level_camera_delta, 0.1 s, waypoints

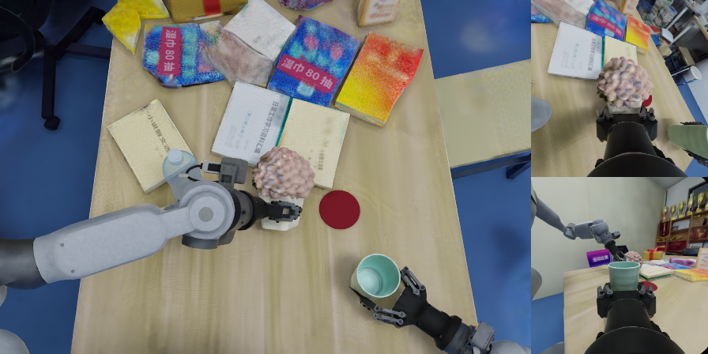R 192 912 150, -79 14 60, 61 0 79, 72. L 41 940 296, 48 83 28, 87 -40 -29, 74. Camera 986, 0 93 36, 100 0 0

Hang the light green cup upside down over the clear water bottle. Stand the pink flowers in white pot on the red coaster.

R500500500500500500483 L505484499510501500477
